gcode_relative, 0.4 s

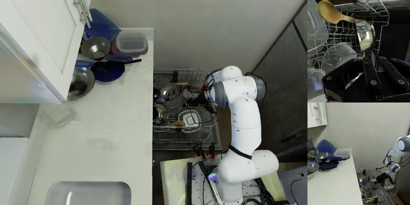R 506 130 -166, -4 84 -54, -5 54 84, 11. Camera -108 419 1123, 46 -4 -89, -9 -100 0

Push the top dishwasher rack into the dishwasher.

G91 G1 X10.3 Y-84.4 Z44.4 A-5.2 B4.0 C-11.6 S1.3
